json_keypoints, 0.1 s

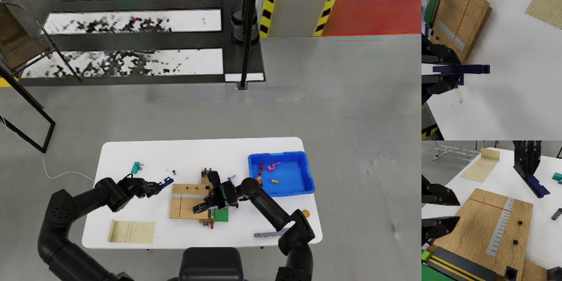R 367 70 94, -10 61 -78, 28 -74 -62, 20. L 480 270 90, 29 -41 -87, 81 59 0, 14. Camera 55 -30 1339, 49 2 -87, 1 -100 -2
{"right": {"points": [378.9, -3.4, 187.5, 360.9, 85.0, 105.9, 372.1, 55.5, 81.2]}, "left": {"points": [444.7, 318.5, 194.2, 493.6, 279.9, 90.2, 466.3, 259.8, 90.4]}}

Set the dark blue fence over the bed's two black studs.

{"right": {"points": [388.8, 39.3, 184.5, 379.4, 127.8, 101.4, 388.8, 96.8, 77.2]}, "left": {"points": [458.4, 277.7, 198.2, 489.7, 225.4, 94.4, 471.1, 217.9, 94.4]}}
